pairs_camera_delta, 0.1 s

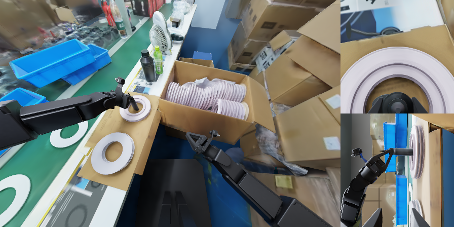R 89 106 463, -75 -56 34, 0 51 86, 25. L -229 -86 548, 29 -20 93, 91 36 -21, 25. Base. Camera 543, 0 -50 -87

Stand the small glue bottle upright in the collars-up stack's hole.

R: position x=+0 y=+0 z=+0 rotation rx=+0.0 ry=+0.1 rz=-0.1 grip=+1 | L: position x=+0 y=-2 z=+1 rotation rx=+0.1 ry=+0.0 rz=+0.1 grip=+33 | base forward=+0 left=+0 turn_left=+0.0
